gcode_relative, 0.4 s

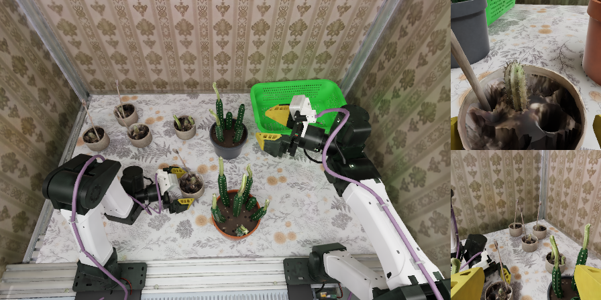R 284 -128 360, 43 90 -7, 90 -43 -1, 69. L 264 94 46, 28 -93 -24, -96 -28 -1, 93. Camera -91 -12 840, 54 -3 -84, -3 -100 2

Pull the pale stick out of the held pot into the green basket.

T1 G91 G1 X0.0 Y0.0 Z0.0 A0.0 B0.0 C0.0 S69.7
T2 G91 G1 X5.7 Y-2.1 Z0.7 A0.0 B-0.3 C-0.4 S93.0
